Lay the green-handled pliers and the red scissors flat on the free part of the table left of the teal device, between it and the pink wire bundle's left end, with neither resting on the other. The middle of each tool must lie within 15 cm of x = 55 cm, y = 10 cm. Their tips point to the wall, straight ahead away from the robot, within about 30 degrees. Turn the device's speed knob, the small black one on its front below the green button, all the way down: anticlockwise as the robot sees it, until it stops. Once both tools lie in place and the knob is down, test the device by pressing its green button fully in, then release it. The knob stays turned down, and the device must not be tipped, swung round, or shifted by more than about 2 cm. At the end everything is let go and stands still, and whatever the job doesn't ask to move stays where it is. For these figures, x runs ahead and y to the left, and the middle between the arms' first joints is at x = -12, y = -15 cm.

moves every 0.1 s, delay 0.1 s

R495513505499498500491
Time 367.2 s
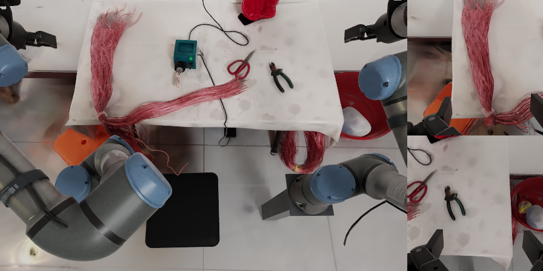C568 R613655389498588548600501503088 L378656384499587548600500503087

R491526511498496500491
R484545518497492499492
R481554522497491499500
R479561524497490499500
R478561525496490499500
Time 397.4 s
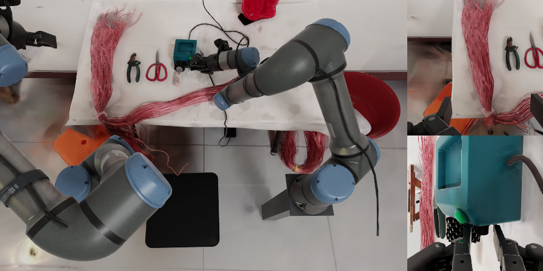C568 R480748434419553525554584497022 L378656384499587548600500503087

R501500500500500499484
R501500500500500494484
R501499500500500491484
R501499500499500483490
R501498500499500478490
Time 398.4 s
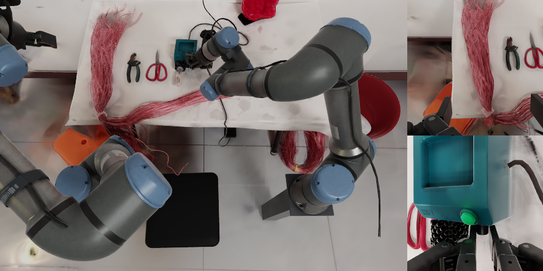C568 R482749434459589522590543495016 L378656384499587548600500503087

R500498500500500473490
R500500500500500477490
R500500500499500481490
R500502500499500490490
R499501500500500496490
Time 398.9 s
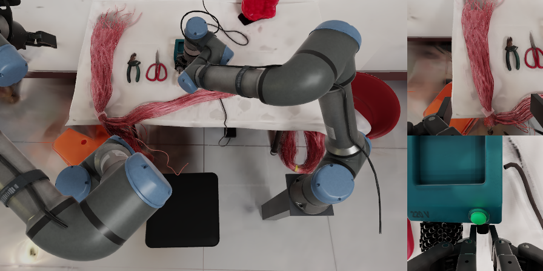C568 R482749434490597521599512495015 L378656384499587548600500503087

hold
hold
hold
hold
R499501500500500500514
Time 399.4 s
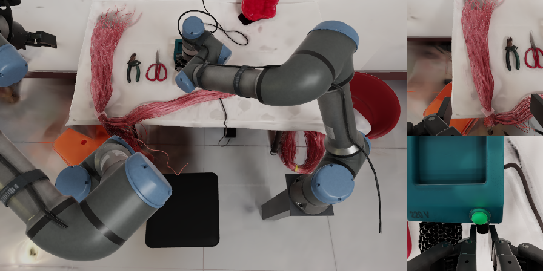C568 R482749434491597521599510495015 L378656384499587548600500503087

R500502500500500500508
R500498497500500500508
R500494493
R500486492505500499476
R500479494510500498477
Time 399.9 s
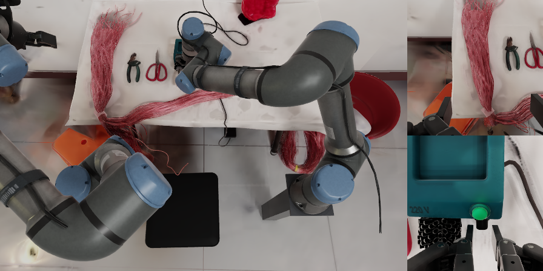C568 R482748433492597522599510495022 L378656384499587548600500503087

R500475502517500495478
R500475507521501494493
R500481513522501494500
R500486515520501495500
R500492514515500496500
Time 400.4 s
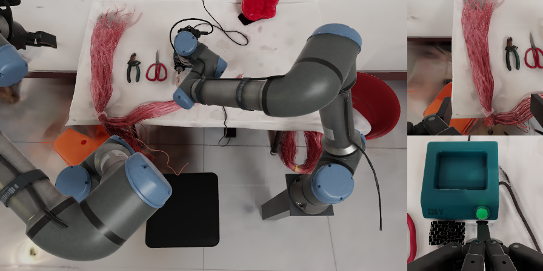C568 R482739435499588548600503496000 L378656384499587548600500503087

R500497511511500496500
R500499506505500498500
R500500502
hold
hold
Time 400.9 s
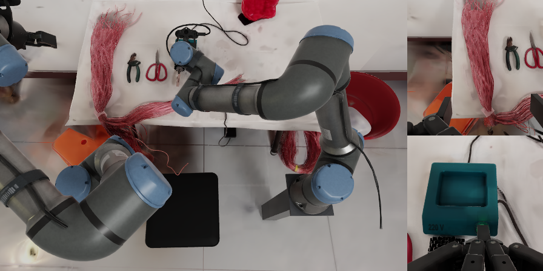C568 R482738438503581558600500496000 L378656384499587548600500503087

hold
R500500501
R500501501
R500502502
R500503502500501500500
R500502502
R500502502
R501502502
R501503503
R501501503
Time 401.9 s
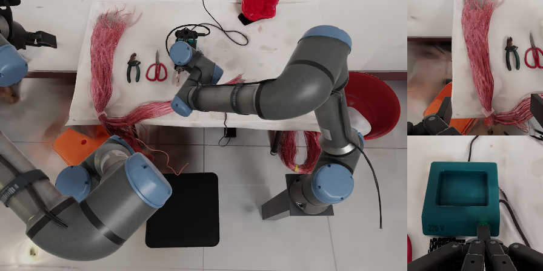C568 R482739439503581558600500495000 L378656384499587548600500503087

R501502502
R500502502
R500502502
R501502502
R501501502
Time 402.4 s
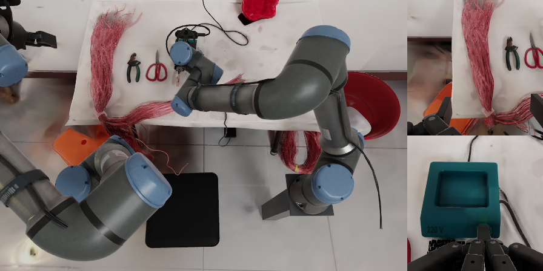C568 R482739439503581558600500495000 L378656384499587548600500503087

R501502502
R501503502
R501503502
R501502503
R500500500
hold
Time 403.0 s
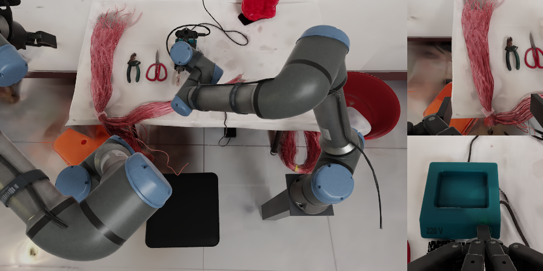C568 R482740440503581559600500495000 L378656384499587548600500503087

hold
hold
hold
R500494496
R500488492
R500479483502500500540
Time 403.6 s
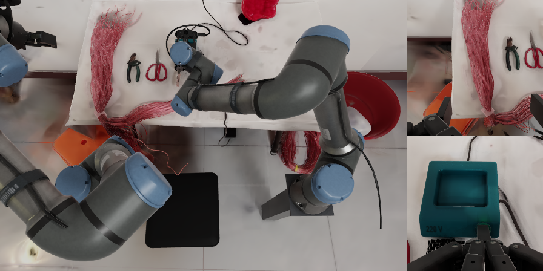C568 R482739439503581558600500495000 L378656384499587548600500503087

R501476477503500500540
R502475464507500500540
R502478457510500500536
R502480453512500500525
R502481455512500500513
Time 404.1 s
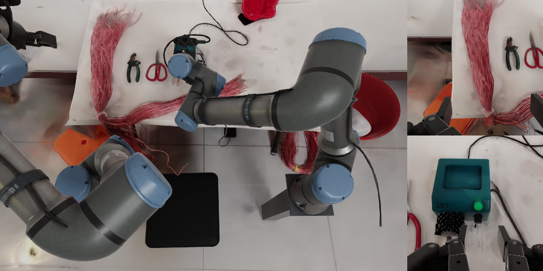C568 R483729425504575566600500495043 L378656384499587548600500503087

R502484463509500500500
R501487470507500500500
R501493485504500500500
R500497493
hold
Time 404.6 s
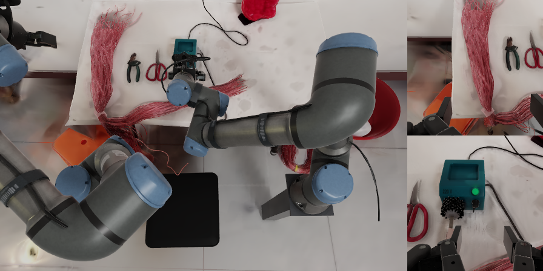C568 R483724411504567574600500495050 L378656384499587548600500503087

hold
hold
hold
hold
hold
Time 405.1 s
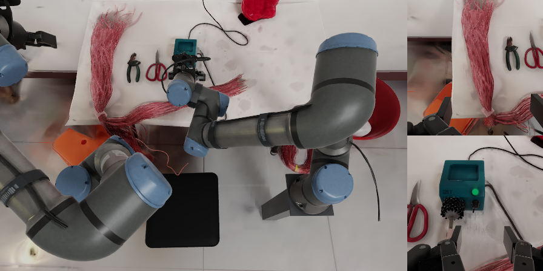C568 R483724411504566575600500495050 L378656384499587548600500503087

hold
hold
hold
hold
hold
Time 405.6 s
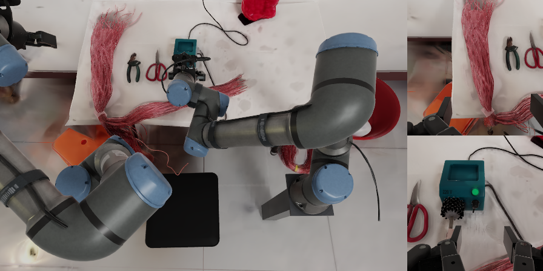C568 R483724411504566575600500495050 L378656384499587548600500503087

hold
hold
hold
hold
hold
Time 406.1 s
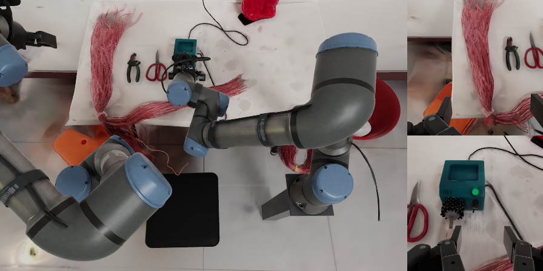C568 R483724411504566575600500495050 L378656384499587548600500503087

done
